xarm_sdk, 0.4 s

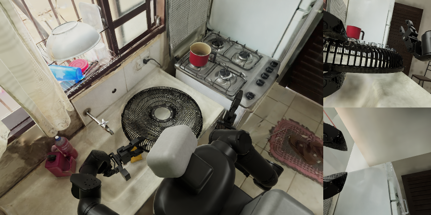R 117 -584 403, 14 -71 69, 24 -65 -72, 45. L 380 -133 168, -21 -98 -5, -17 9 -98, 57. Camera -43 214 1265, 38 -43 -82, -75 -66 0
right.set_servo_cartesian([116.8, -583.6, 403.2, -46.2, 4.4, -164.4])
right.set_gripper_position(418)
left.set_servo_cartesian([380.4, -132.6, 167.8, -93.1, -10.9, 168.4])
left.set_gripper_position(528)

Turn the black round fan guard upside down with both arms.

right.set_servo_cartesian([116.9, -583.8, 403.3, -46.3, 4.4, -164.4])
right.set_gripper_position(414)
left.set_servo_cartesian([382.3, -130.7, 145.4, -96.0, -12.2, 169.5])
left.set_gripper_position(492)
